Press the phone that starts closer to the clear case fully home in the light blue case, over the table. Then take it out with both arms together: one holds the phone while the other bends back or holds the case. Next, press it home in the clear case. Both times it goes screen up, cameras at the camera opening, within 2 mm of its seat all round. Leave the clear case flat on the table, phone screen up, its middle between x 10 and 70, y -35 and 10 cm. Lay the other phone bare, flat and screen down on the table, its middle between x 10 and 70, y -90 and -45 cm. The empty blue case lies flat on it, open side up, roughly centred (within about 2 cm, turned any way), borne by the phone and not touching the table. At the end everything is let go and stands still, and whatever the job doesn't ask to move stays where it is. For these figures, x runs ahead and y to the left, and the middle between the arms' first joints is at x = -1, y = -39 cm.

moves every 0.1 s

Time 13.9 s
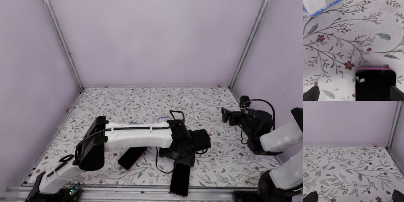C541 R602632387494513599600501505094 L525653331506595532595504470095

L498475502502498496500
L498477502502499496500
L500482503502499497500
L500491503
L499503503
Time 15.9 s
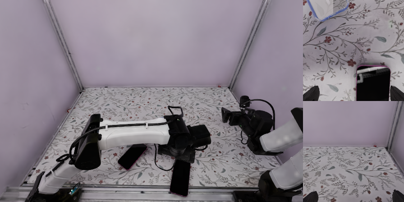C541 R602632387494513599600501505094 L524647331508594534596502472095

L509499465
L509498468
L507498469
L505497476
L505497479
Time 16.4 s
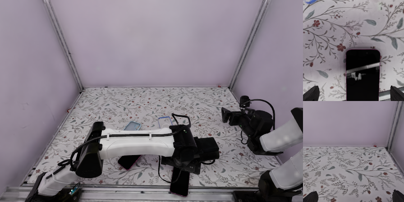C541 R602632387494513599600501505094 L527648321509594533596501471095

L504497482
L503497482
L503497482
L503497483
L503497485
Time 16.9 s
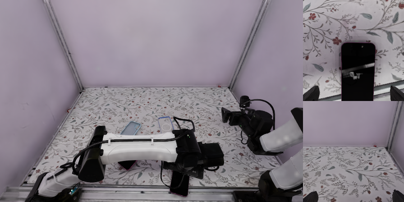C541 R602632387494513599600501505094 L528647317508594534596501472095

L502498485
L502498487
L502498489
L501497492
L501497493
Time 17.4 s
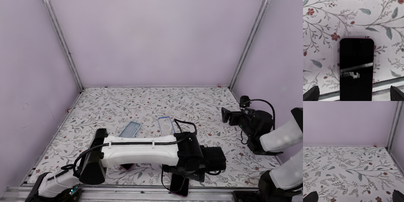C541 R602632387494513599600501505094 L528648315508594534596502473095

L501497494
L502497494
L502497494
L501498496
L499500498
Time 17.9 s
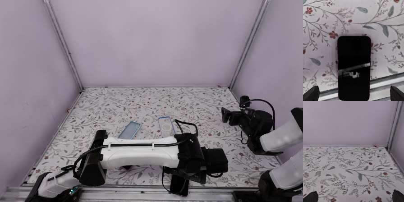C541 R602632387494513599600501505094 L529647313509594534596501472095

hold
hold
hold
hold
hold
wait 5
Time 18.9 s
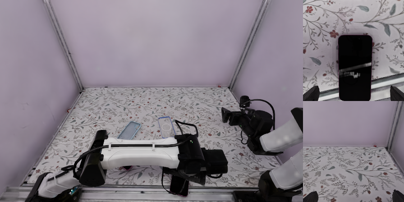C541 R602632387494513599600501505094 L529647313508594534596502472095

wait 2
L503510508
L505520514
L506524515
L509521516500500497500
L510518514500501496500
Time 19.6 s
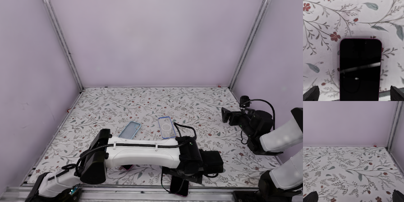C541 R602632387494513599600501505094 L528655316505594534596504474095

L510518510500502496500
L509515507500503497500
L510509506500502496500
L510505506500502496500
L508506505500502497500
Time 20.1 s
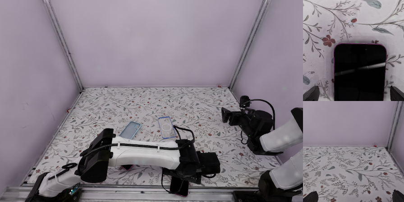C541 R602632387494513599600501505094 L529660318507594534596503473095

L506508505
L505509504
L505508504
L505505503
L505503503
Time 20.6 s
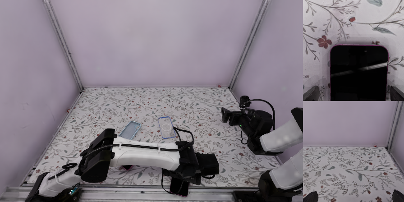C541 R602632387494513599600501505094 L529663318508594534596502473095

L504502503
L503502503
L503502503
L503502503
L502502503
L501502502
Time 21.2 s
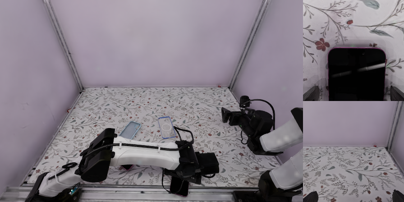C541 R602632387494513599600501505094 L530663319509593534596501472095

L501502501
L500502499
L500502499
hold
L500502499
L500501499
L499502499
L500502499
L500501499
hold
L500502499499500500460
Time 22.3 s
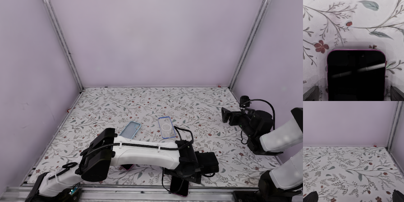C541 R602632387494513599600501505094 L530663319509593534596501471088

L500502499499500500460
L500501499499500500460
L500501499500500500460
L499501499500500500460
L500501500500500500460
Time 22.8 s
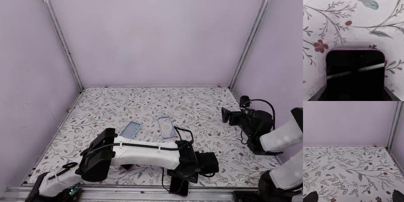C541 R602632387494513599600501505094 L530663319509594534596501471071

L499497500
L499492500
L499479500
L499465500
L495453504
L491445509500500499490
L472453520499501500490
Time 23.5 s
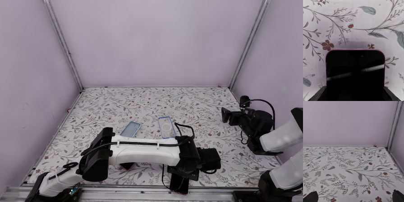C541 R602632387494513599600501505094 L529658320506594533596503471071

L458453529499503499490
L444455539499504497490
L443455546499506492490
L447462549500508489490
L448473550501509489490
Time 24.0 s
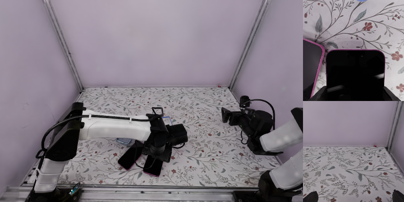C541 R602632387494513599600501505094 L501652335500596527595509470071

L448480549502511490490
L448484549503512490490
L448484550504513489490
L448484551506513489490
L453484549507513489490
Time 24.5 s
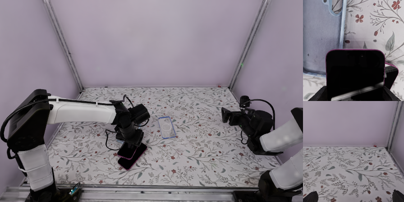C541 R602632387494513599600501505094 L472654353504597523594504465071

L458485546508514491490
L473486536508513492490
L485486528509512492490
L499484518508510493490
L508482511508508493490
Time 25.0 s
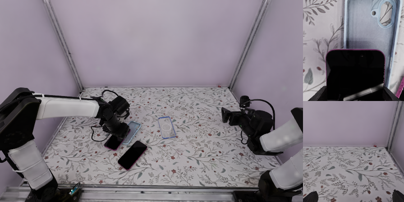C541 R602632387494513599600501505094 L458656364508597524591503458071

L512480508507506493490
L511480507507504493490
L510481506506503494490
L509481506506502494490
L508483506505501495490
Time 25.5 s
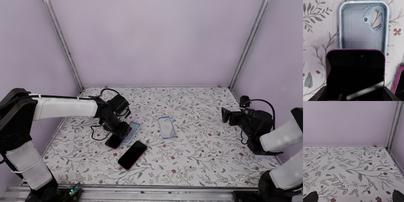C541 R602632387494513599600501505094 L459653365513595527589501455071

L506488505504501496490
L504495503
L502498502
hold
hold
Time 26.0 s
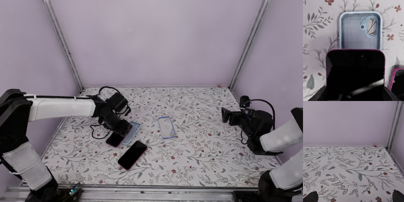C541 R602632387494513599600501505094 L460651366516594530589500454071

hold
L508502510500499501490
L515504520
L520507528499499501490
L520512528498499501490
L516515522497499502490
L512513518497499502490
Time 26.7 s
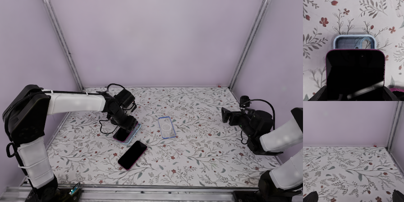C541 R602632387494513599600501505094 L468652374516594530589499454071

L509510516498499502490
L505508511498499502490
L501511506497499502490
L499514504497499502490
L498517503497499502490
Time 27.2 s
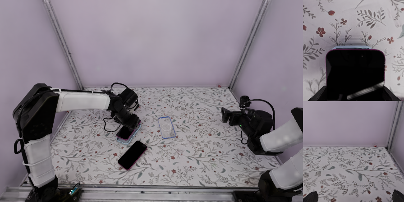C541 R602632387494513599600501505094 L470653377516594530589499454071

L499517504497499502490
L499517504
L499518503
L499515503
L498513502
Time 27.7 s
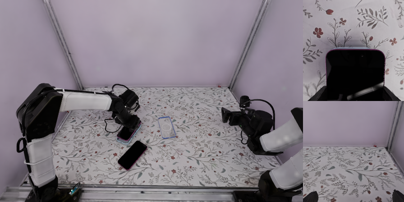C541 R602632387494513599600501505094 L471655378516594530589499454071

L497513501
L496513500498499502490
L496514500498499502490
L496514500498499502490
L496513499497499503490
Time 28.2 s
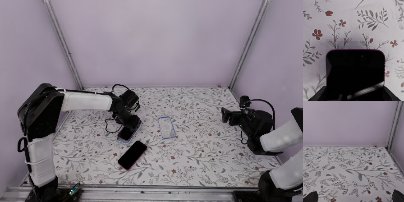C541 R602632387494513599600501505094 L471657378516594530589499455071

L496510498498499502490
L497505498
L498501498
hold
hold
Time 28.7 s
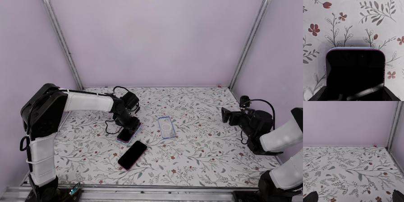C541 R602632387494513599600501505094 L470659378514595528589500455071

L500498500
L500497500
L500497501
L500497500
L500497501
L501497501
L501497501
L500497501
L499497502
L499497502
L499497502
L500497501
L501497500
L501497500
L501497500
L501497500
L501498500
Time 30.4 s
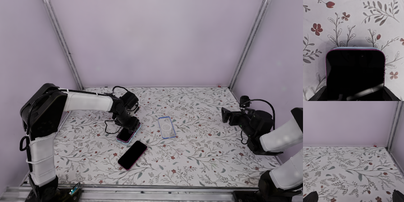C541 R602632387495513599600501505094 L469659378514595528590500455071

L501498500
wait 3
L501500498
L502500497
L502500497
hold
hold
L500501498
hold
hold
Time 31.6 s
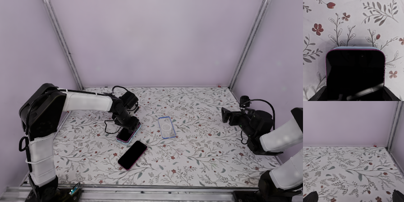C541 R602632387495513599600501505094 L469659378514595528590500455071

hold
hold
L501500500499499500514
L501500500499499500514
L500501500499499500513
hold
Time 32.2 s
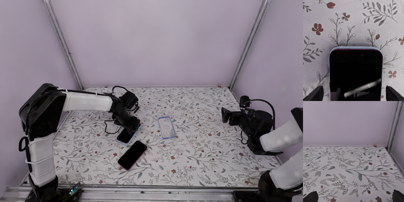C541 R602632387495513599600501505094 L469659378515595528590499456084

hold
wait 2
L500495500
L500490500
L500490500
L500492500
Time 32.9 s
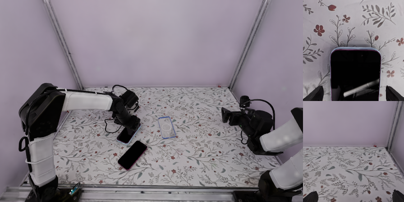C541 R602632387495513599600501505094 L470657378514595528590499456084

L499495499
L499496499
L500496500
L500496501
L501496501
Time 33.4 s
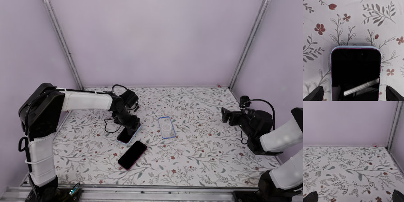C541 R602632387495513599600501505094 L469657378514595528590499456084

L501497501
hold
hold
hold
hold
L495505490501500500460
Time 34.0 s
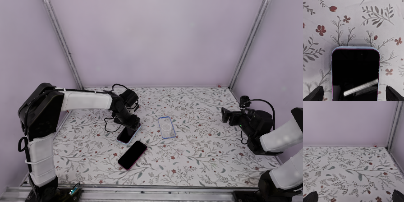C541 R602632387495513599600501505094 L470656378514595528590499456077

L491509480501501500460
L490512480500501501461
L493514486500500501485
L498515497500500500491
L497519499
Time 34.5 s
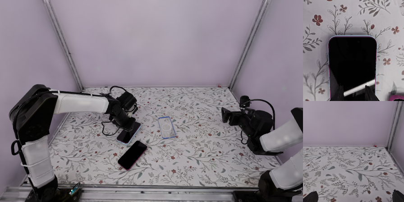C541 R602632387495513599600501505094 L469656374516594529589499455031

L495523497
L495527497
L495529496
L495530497
L495528497498499503500
